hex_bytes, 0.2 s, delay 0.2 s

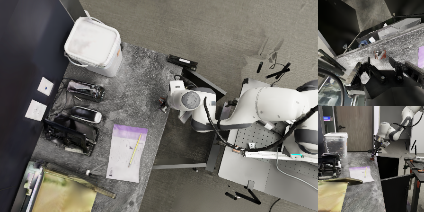R 36 1184 246, -25 95 20, -62 0 -78, 67. Camera 1235, 0 98 18, 100 0 0

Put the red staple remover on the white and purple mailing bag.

814802828800800800332
